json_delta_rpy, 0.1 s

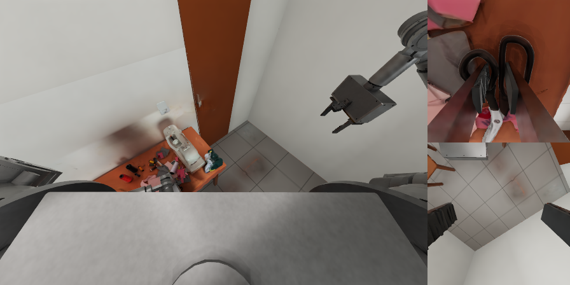R 427 -526 633, -1 -1 -100, 100 0 -1, 96. L 262 291 16, -1 0 -100, -79 -61 1, 17. Base. Camera 62 -1 1038, 53 0 -85, 0 -100 0

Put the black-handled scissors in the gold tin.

{"left": {"position": {"x": 0.4, "y": 0.1, "z": -0.2}, "grip": 0.00}}
